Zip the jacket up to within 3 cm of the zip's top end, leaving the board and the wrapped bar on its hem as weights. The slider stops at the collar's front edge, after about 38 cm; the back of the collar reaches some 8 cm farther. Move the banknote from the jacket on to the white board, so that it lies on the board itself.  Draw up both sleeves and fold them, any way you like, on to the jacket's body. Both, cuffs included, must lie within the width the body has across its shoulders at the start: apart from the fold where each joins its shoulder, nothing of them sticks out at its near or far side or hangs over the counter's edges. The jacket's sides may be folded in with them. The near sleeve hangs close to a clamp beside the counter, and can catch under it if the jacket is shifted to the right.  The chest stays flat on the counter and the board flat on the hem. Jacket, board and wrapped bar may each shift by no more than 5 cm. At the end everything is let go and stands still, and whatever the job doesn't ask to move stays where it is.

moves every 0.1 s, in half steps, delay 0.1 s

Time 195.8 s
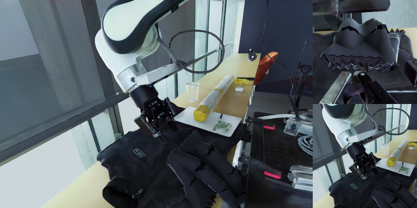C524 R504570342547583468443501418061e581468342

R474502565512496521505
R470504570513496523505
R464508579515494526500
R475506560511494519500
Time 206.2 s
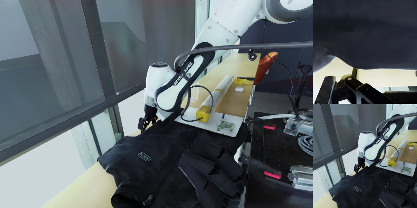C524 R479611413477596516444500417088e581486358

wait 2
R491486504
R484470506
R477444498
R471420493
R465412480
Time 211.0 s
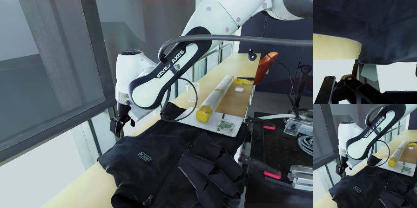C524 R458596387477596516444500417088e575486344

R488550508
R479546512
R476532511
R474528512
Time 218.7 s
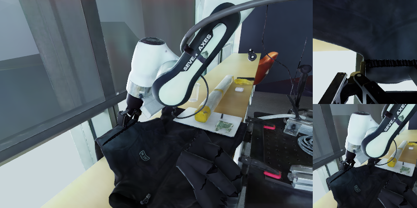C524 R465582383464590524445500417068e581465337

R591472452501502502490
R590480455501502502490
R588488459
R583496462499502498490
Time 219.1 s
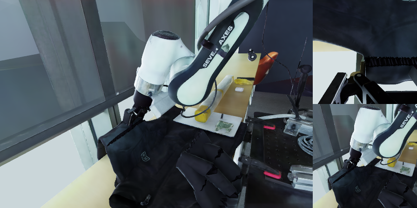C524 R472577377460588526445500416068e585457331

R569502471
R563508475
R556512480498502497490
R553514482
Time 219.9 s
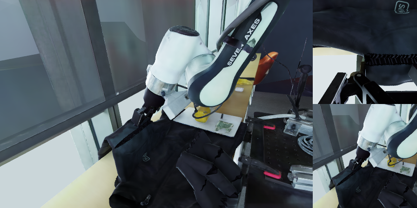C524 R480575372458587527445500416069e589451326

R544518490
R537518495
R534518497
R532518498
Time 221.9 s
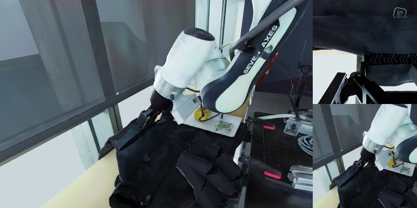C524 R483575369453583531445500416069e589451318

R512504511508502512490
R510504515504502507490
R508504516
R507504514
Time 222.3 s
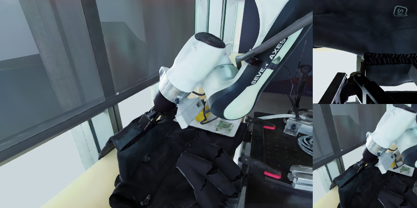C524 R484575369449580533445500416069e588452314

R507504514
R507504514
R509506513
R509506513
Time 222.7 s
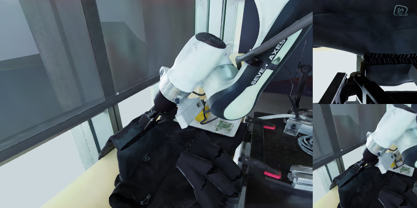C524 R484575369448579533445499416069e588452314

R509508511
R508508509
R510508508
R509508506
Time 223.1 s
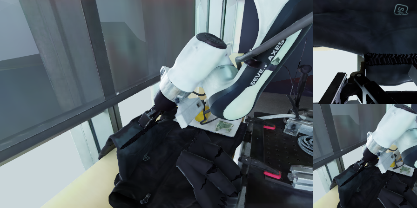C524 R484574370448579533444498417068e588453313

R509508506
R509508506
R509508506
R509508506
R509508506
R509508506
R516510502
R521512498
R527514494503500498490
R531516492
R527516494
R526516495
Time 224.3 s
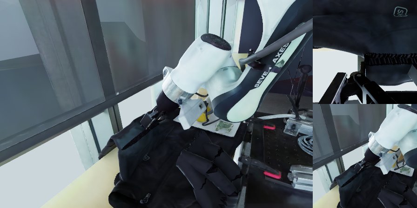C524 R486575369447578534444498417068e588453312

R526516495
R526516495
R528518496
R528518496502500496490
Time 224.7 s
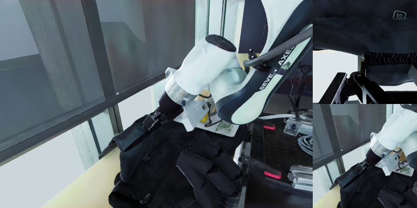C524 R487575368447578534444498417068e588453310

R528518496
R523518499
R518516502
R515516504
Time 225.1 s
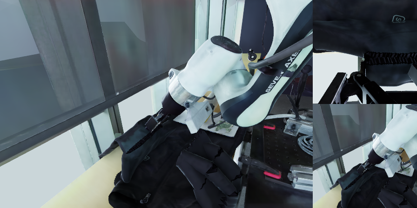C524 R489576366447577534444498417068e589453308

R512514507
R512514507
R512514507
R512514507
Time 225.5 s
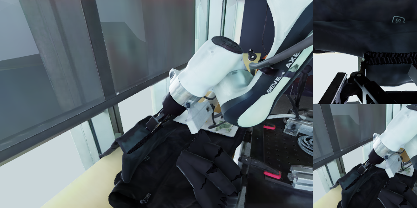C524 R490576366447577534444498417068e589453308

R512514507
R512514507
R510514508
R510514508
R510514508
R510514508
R518518502
R525520498
R530524495
R535528491
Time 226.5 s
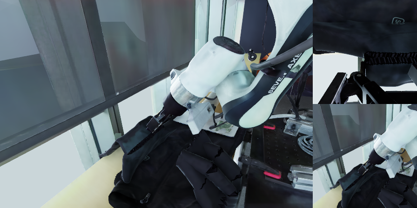C524 R491576365447577534445498417068e589453307

R533528492
R530528495
R527528497
R525526498
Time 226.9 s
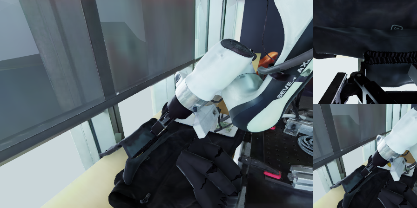C524 R494578363447578534445498417068e589453305

R523526499
R522526500
R517522503
R510516508
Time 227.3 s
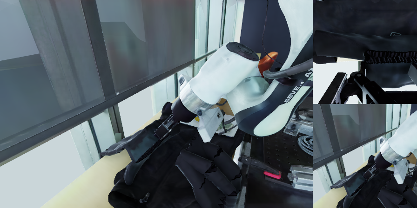C524 R497580361447578534444498417068e589453303

R507514510
R505512511
R503510512
R503510512
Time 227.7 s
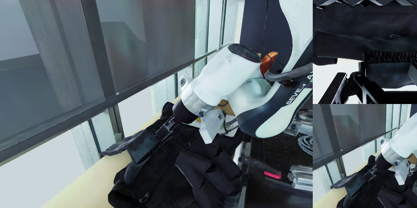C524 R497581361447578534444498417068e589454303

R503510512
R503510512
R503510512
R503508512
R502508511
R502508511
R502508511
R502508511
R502508511
R502508511
R502508511
R502508511
R502506511503500498520
R502506511503500498520
R502506511503500498521
R495500503502498499514
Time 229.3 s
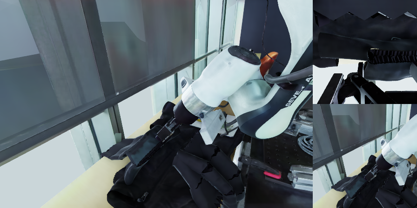C524 R499582363449578535443500418079e589454302

R487492487500496500505
R482488481
R482488481
R487490484
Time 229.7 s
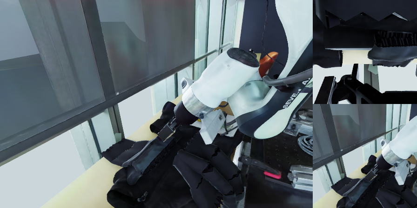C524 R499583364449578536443501418089e588455302

R493494490
R499496496
R502498496
R505500497
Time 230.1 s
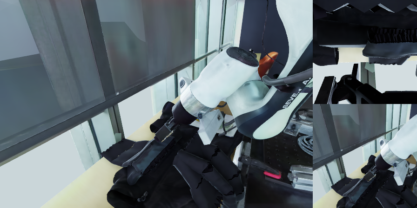C524 R497582363448578536444500417089e588455302

R515486490
R524470486497500495500
R531454482496500493500
R538442482494498492500
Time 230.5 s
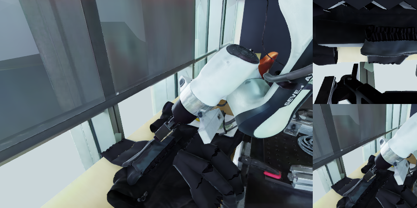C524 R497580362448578535444500417089e590453302

R525416491491498482500
R510398501485498474500
R482394517484498472500
R455396530481498474500
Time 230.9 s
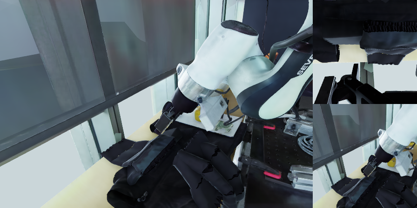C524 R498569360458585530443501418089e599442309

R433430544486496483500
R422468552492498488500
R418508550494498492500
R412540544494500492500
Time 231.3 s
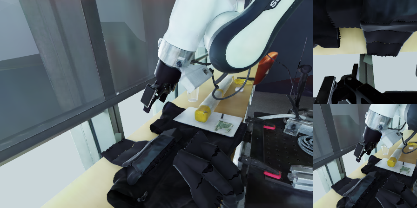C524 R490555367463590524444500417089e604437322

R403554545496500491500
R397560551497500492500
R417556541498500494500
R415558542497500495500
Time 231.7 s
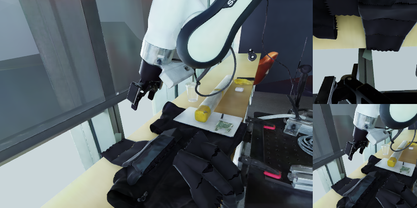C524 R479557373466591523444500417089e597443326

R415560542496500493500
R407560545494500494500
R408578546494500494500
R411596543494500494500
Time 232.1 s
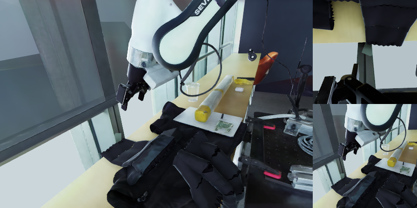C524 R469560379468592522444501417089e590451330

R426600533495500496500
R435614524495500496491
R443618516495500496491
R451616513495500496494
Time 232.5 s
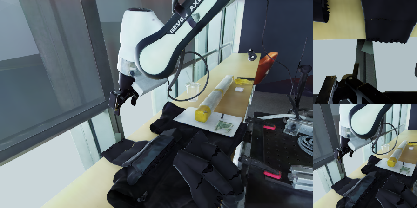C524 R462568383470593521444501417083e583461333

R462596508
R467588505496500498496
R472580504496500498495
R475576502
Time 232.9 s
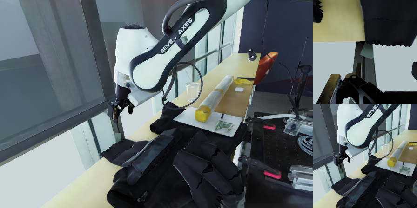C524 R458577385471593521444502417077e579470335

R478574500
R481572501
R484570498
R486566497494500499500
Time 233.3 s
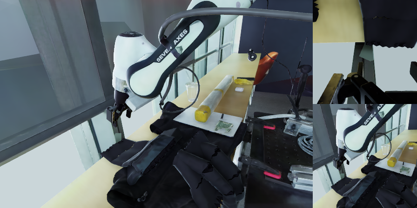C524 R456581386472593521444502417075e577475336

R486564497494500499500
R488564496494500499500
R488560496
R491554494
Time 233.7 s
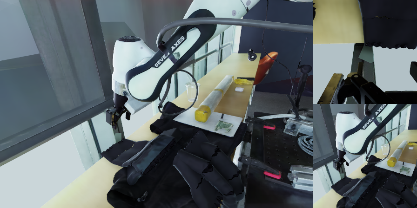C524 R455584387472594521444502417075e576478337

R493550493
R496546493
R497546492
R499546491
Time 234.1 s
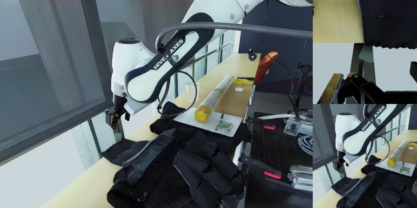C524 R454585387472594521444502417075e575480338

R498542494
R498530497
R496514501
R496500501
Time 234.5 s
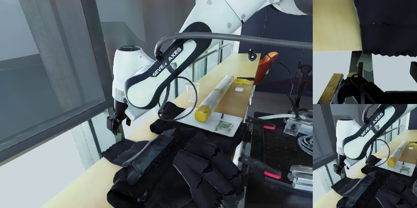C524 R454591386473594519444501417075e574483338

R496492501
R500492500
R502494499
R504498499
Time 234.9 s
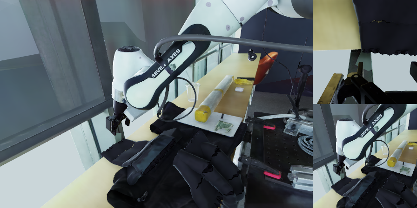C524 R453591386472594519444500417075e574484338

R506498498
R506498498
R506498498
R506498498
R506498498
R507524503
R507548507498500497500
R505566511498500497492
R500574514499500498492
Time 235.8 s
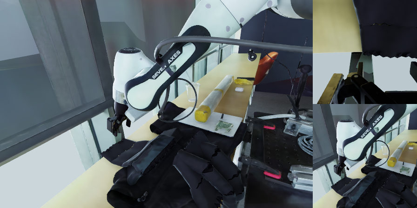C524 R455594386474595518444500417073e574486339

R493566514500500500494
R484556513
R479546509
R478538507
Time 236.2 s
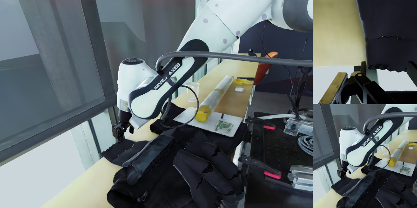C524 R457602388475595517444501417067e573490340

R477534506
R478530507
R478530507
R480528506
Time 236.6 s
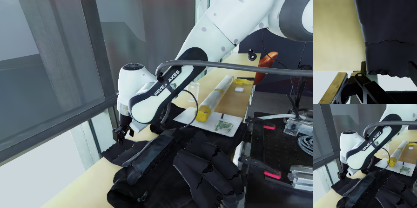C524 R456605388475595517444501417067e573494340

R480530506
R482526505
R482520505501500502460
R483514504501500502460
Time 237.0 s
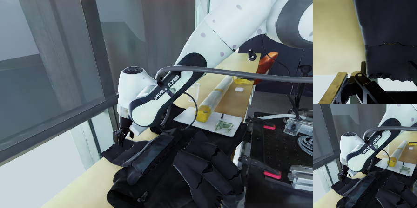C524 R456608388475595517444500417064e573497341

R483510504501500502460
R488510503501500502460
R488510503501500502460
R494510509501500502465
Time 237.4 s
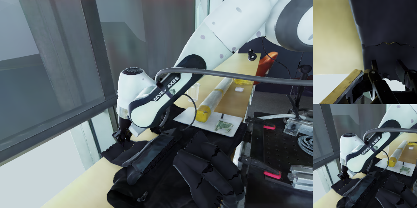C524 R454608388474595517445500417032e573498341

R496512505500500500471
R498512504500500500471
R501512502500500500471
R503510501
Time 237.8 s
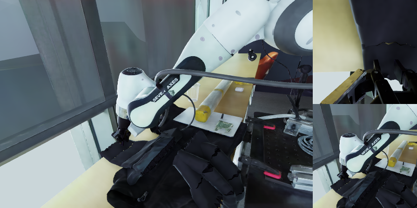C524 R453608389473595518445500417029e573500341

R504510499
R506510498
R506510498
R506510498
R506510498
R506510498
R506510498
R506510498
R506510498
R506510498
R506510498
R506510498
R506510498
R506510498
R506510498
R506510498
R508496497
R508484497
R509470496
R511458495
R513442494
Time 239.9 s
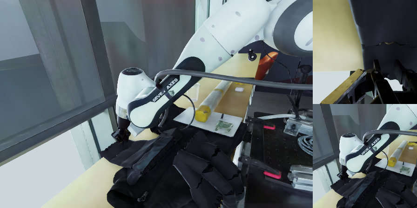C524 R453608389473595518444500417029e573500341

R514428493
R519412489
R524402486
R531398482
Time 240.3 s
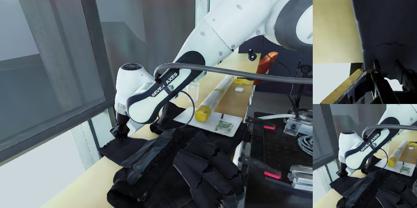C524 R452602390471594518444499417028e573495341

R536398478
R538400475500500493473
R542402472500500493481
R542404472500500493489
